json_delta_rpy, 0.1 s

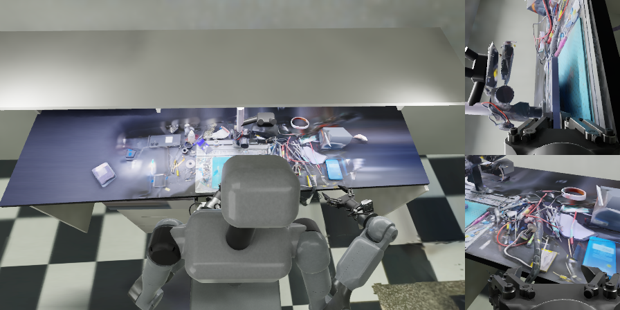R 296 -452 97, 75 31 -58, 39 -92 2, 89. L 402 12 30, 86 -48 -20, -23 -1 -97, 12. Camera -167 16 1283, 48 0 -87, -1 -100 0

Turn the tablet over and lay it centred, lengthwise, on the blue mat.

{"left": {"position": {"x": -0.8, "y": -0.3, "z": 1.4}, "rotation": {"roll": 0.0, "pitch": -0.2, "yaw": 0.0}, "grip": 0.00}}
